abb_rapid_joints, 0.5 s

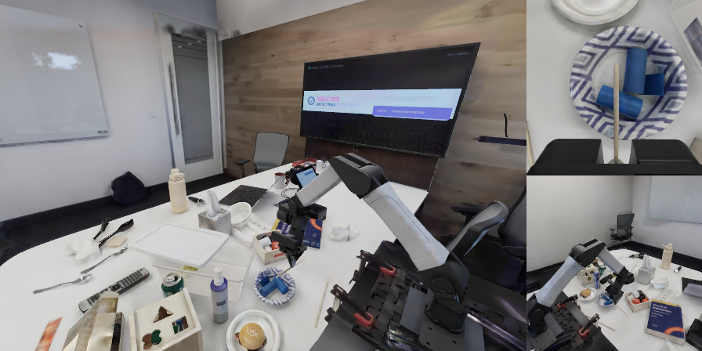R joints -8 142 92 -45 -23 -102, 417 -32 65, -3 40 -91, 100 5 -1, 2. Camera 87 534 648, 62 -71 -34, -75 -66 3
MoveAbsJ [-8.2,142.1,92.0,-45.3,-23.2,-102.1], vmax, fine, tool0;
g_MoveTo 2.2;

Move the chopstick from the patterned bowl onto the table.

MoveAbsJ [-9.5,131.3,74.6,-37.2,-12.3,-109.0], vmax, fine, tool0;
g_MoveTo 0.0;
